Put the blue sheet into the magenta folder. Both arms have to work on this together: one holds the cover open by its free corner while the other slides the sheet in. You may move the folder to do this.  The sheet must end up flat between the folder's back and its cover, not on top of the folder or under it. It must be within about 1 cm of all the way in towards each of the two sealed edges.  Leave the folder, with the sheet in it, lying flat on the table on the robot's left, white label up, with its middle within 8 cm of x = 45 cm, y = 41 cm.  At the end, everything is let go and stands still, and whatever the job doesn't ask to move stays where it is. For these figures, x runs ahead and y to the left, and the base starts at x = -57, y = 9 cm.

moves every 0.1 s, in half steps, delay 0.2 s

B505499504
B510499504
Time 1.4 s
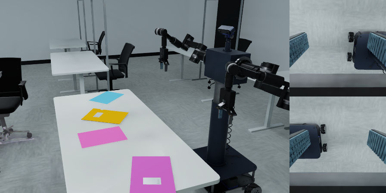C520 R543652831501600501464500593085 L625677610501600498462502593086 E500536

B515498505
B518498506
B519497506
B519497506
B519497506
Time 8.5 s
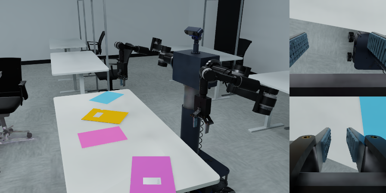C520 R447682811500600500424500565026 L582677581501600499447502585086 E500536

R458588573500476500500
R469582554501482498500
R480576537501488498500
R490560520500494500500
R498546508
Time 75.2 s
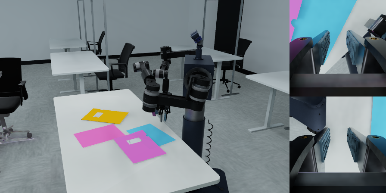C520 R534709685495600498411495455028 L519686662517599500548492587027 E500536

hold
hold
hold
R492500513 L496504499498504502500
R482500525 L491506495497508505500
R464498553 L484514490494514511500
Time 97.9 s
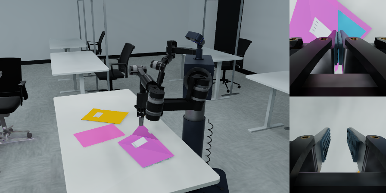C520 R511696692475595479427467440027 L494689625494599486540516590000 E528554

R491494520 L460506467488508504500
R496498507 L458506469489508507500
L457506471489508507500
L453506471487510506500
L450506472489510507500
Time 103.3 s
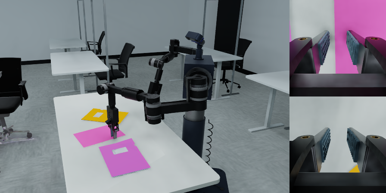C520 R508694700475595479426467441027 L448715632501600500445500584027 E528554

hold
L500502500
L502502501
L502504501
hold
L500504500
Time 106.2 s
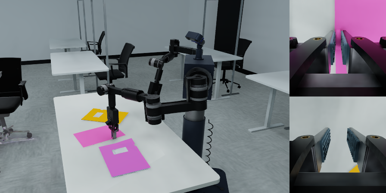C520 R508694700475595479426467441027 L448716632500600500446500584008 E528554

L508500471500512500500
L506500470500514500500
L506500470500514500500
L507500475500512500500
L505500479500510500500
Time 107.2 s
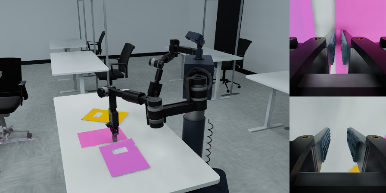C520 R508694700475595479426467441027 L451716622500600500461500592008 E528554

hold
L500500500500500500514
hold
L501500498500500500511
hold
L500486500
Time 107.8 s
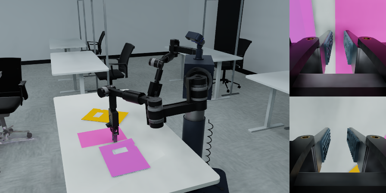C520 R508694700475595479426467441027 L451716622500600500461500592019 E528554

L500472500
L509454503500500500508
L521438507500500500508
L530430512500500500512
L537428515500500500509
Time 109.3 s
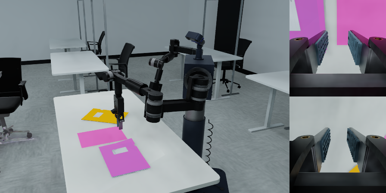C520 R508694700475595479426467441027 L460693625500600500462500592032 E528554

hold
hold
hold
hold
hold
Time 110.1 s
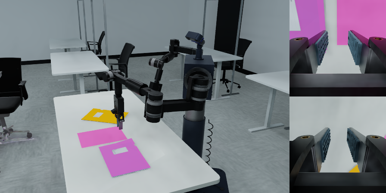C520 R508694700475595479426467441027 L460693625500600500462500592032 E528554

done
